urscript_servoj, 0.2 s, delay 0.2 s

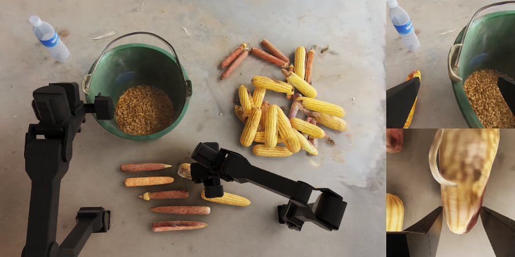R joints 60 102 65 -44 -4 -33, 164 -33 37, 2 19 -98, 100 6 3, 37. L joints 0 71 75 -45 -1 -1, 355 341 285, 77 1 -64, 1 -100 0, 86. Camera 90 103 954, 25 -10 -96, -2 -100 10
servoj([1.0481, 1.7756, 1.1421, -0.7599, -0.0756, -0.5820]) # right
rq_move(145) # right
servoj([-0.0051, 1.2311, 1.3098, -0.7774, -0.0150, -0.0111]) # left
rq_move(0) # left

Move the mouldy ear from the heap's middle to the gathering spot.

servoj([1.0467, 1.7880, 1.1346, -0.7424, -0.0800, -0.5893]) # right
rq_move(79) # right
